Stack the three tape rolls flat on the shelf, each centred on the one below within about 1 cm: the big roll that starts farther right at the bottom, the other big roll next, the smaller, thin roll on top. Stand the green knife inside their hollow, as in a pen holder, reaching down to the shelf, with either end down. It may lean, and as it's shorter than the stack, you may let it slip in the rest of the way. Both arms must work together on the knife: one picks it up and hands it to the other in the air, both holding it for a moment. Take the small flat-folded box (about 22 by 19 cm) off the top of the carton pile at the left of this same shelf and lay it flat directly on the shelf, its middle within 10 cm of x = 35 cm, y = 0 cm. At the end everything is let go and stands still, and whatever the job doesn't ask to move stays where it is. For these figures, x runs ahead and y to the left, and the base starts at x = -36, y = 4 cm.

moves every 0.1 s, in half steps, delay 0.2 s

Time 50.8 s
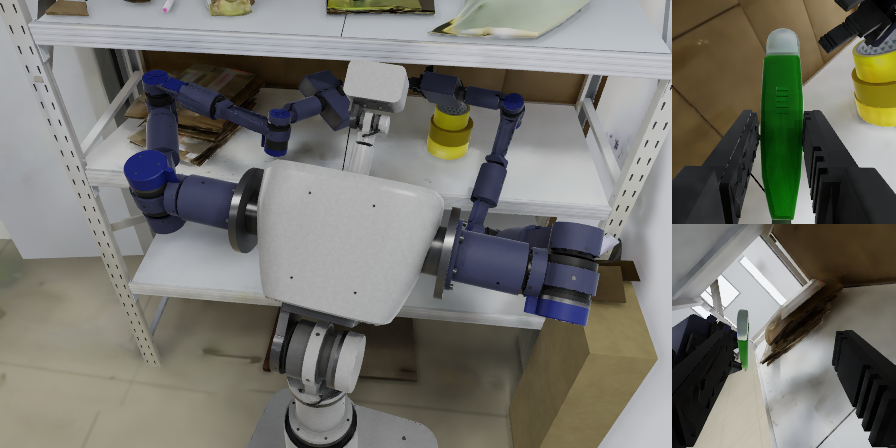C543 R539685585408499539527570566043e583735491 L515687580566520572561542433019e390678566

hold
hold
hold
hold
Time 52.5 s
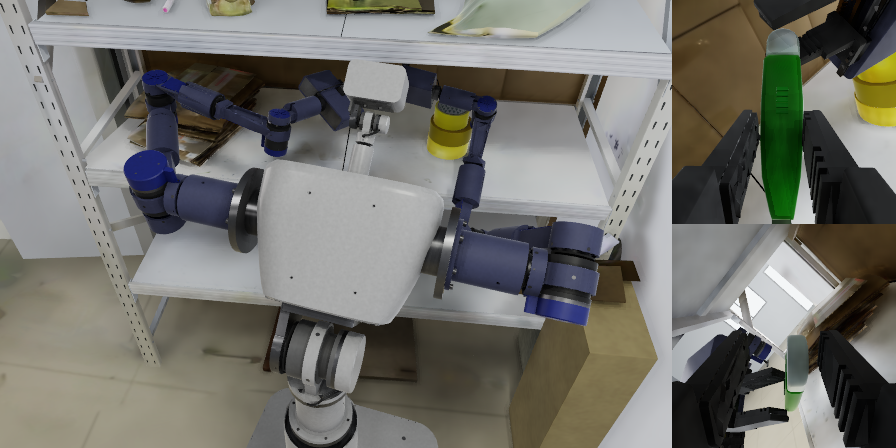C543 R524681586407490535516576563021e575734490 L515687580566520572561542433019e390678566

R500502500500500500493
R500502500500500500493
R500500500500500500493
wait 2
L500502500500500500526
L500500500500500500526
L500500500500500500519
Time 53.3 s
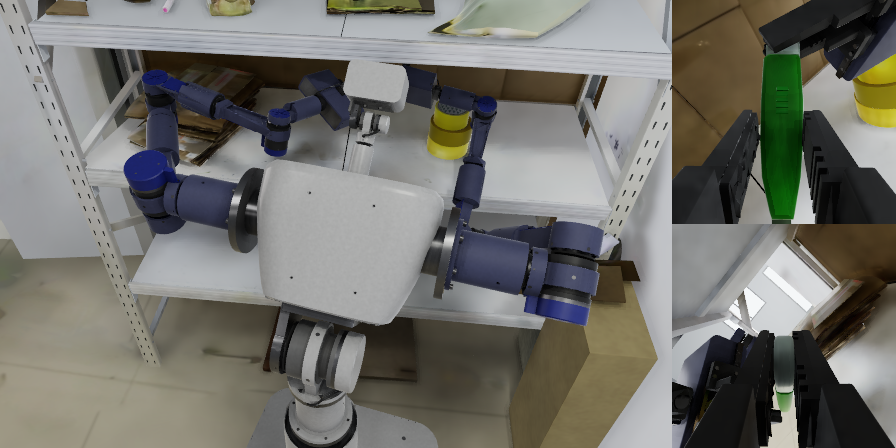C543 R524681587407490536517576563007e575734490 L515687580566520572561542433025e390678566

hold
hold
hold
hold
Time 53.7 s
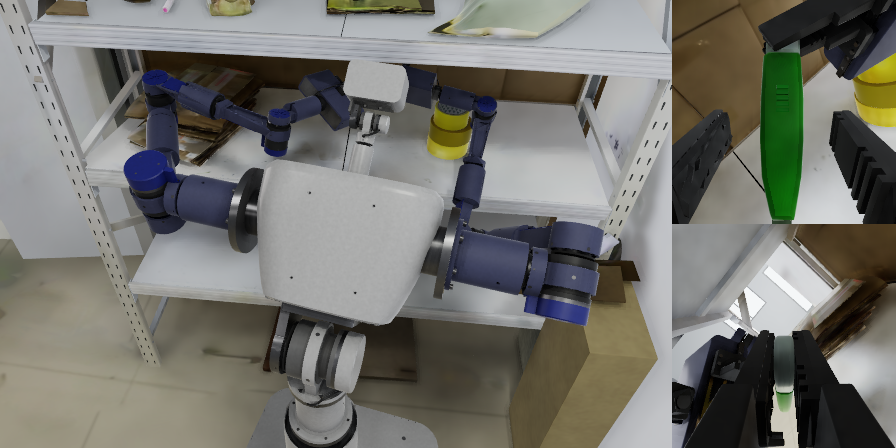C543 R524681587407490536517576563007e575734490 L515687580566520572561542433043e389678566

R500484500 L491476486506504494500
R500466500 L484450471511508488500
R500460500 L481440466512510486500
R500460500 L482440466514510485500
R500460500 L482442466514508485500
R500460500 L482442466512508486500
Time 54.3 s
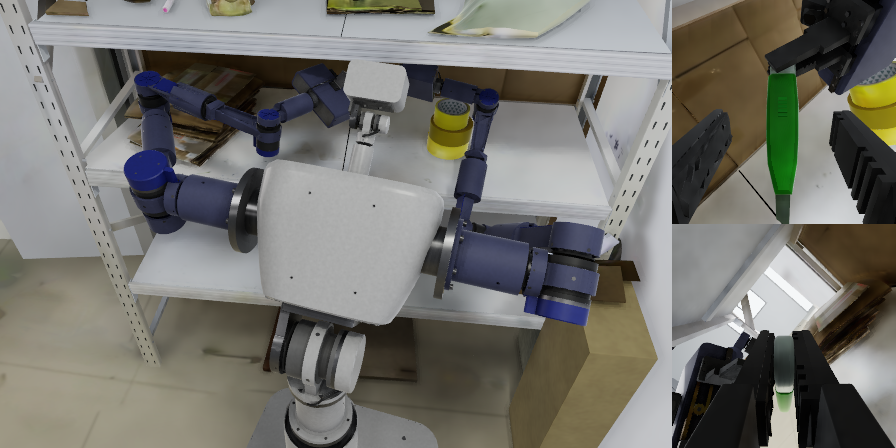C543 R524675587407491536517576563007e576731492 L513677575571508570561543433043e385678565

R500476500e513492508 L489466480506506492500
R500494500e511500503 L496492495
hold
hold
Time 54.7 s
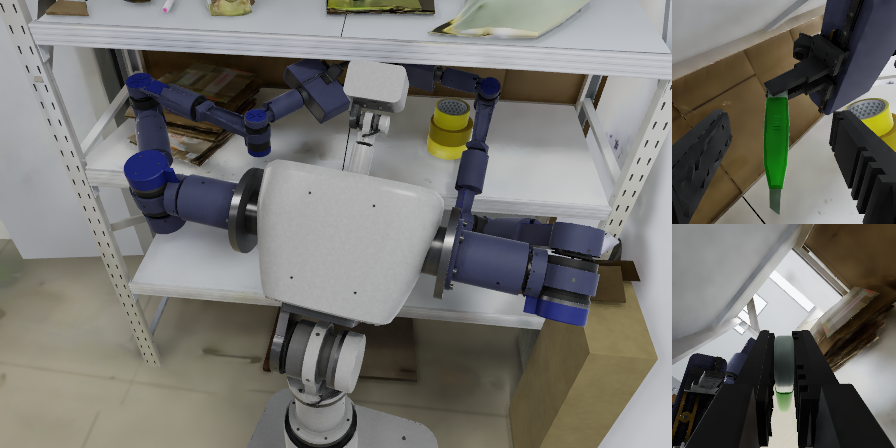C543 R524668586407490535516576563007e577728494 L510667569575498566561542433043e381679564

hold
R530508507508508493493e515508499
R600524518527526474493e554526497
R680540523547544451493e599542489
R729546512560554432493e630550479
